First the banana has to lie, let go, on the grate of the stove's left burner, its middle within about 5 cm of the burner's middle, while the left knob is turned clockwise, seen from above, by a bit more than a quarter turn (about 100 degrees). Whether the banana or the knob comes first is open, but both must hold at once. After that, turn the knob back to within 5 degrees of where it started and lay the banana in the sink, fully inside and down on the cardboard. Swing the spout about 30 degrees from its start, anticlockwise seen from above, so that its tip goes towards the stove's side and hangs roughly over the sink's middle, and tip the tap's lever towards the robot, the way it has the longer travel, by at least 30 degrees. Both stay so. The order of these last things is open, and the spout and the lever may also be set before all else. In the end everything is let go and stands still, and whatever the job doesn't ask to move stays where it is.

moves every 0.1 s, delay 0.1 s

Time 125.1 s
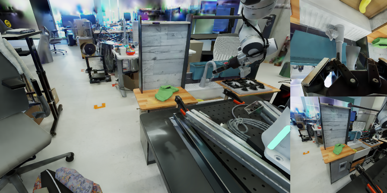C528 R625586500448564557426500432052e600470390

hold
hold
R500498501
R500498501
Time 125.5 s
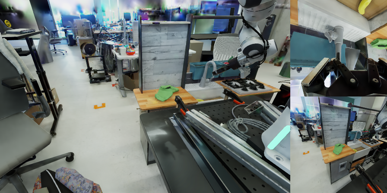C528 R625588500447564556427500431052e601472391

hold
hold
R500496496500501501533
R500494491500501501533
R507485483500501501530
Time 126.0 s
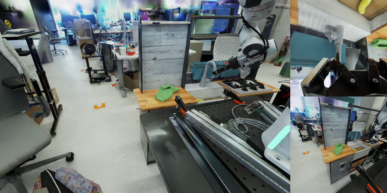C528 R625587500447564556427500431059e601471391

R514475475501501500521
R519466468501500500513
R520460464
R515456459499504499500
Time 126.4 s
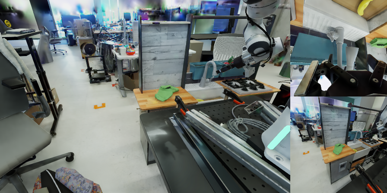C528 R630583496447564556426499432085e601467390

R510454455497508497500
R501451450495514495500
R495449447492518493500
R490448444490521493500
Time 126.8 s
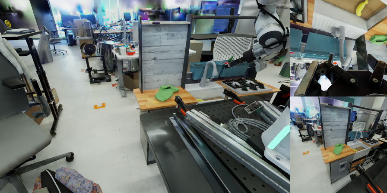C528 R638572487454566560420499439085e599454385

R487446441490523493500
R487460451492517496500
R487475462495510498500
R490489472497504500500
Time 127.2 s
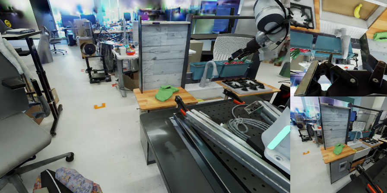C528 R637558477470573562410501456085e590436377

R496498479497502499500
R499501484
R498500488
R496498492
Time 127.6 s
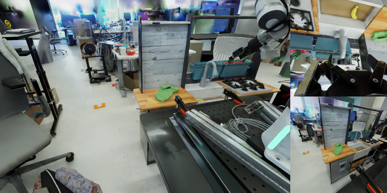C528 R636557473472574561409500458085e589432373

R495497495
R496497498
R498498499
hold
